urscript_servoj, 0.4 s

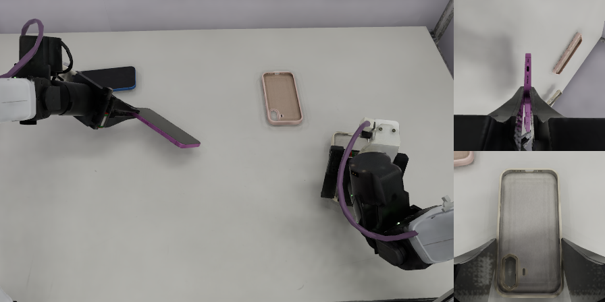R joints 27 82 12 39 33 18, 303 -246 39, 89 -16 -43, -18 -98 0, 75. L joints -3 108 64 -2 27 -65, 441 174 82, 55 -48 -68, 51 -44 73, 8. Camera -108 24 707, 58 -5 -81, -5 -100 2
servoj([0.4757, 1.4374, 0.2031, 0.6854, 0.5673, 0.3153]) # right
rq_move(38) # right
servoj([-0.0588, 1.8866, 1.1112, -0.0387, 0.4770, -1.1287]) # left
rq_move(233) # left

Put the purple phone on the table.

servoj([0.4757, 1.4374, 0.2117, 0.6832, 0.5681, 0.3153]) # right
rq_move(76) # right
servoj([-0.0588, 1.8918, 1.1129, -0.0387, 0.4770, -1.1287]) # left
rq_move(255) # left
